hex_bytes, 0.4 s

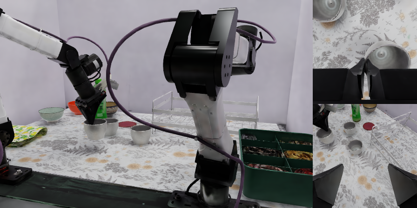R 117 119 822, -62 16 77, 78 0 63, 86. L -229 278 917, 36 89 28, 61 0 -80, 3. Camera 374, 0 23 97, 100 0 0

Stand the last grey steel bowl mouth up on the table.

8008008008008008000007507FC9677FF7F9800FFF
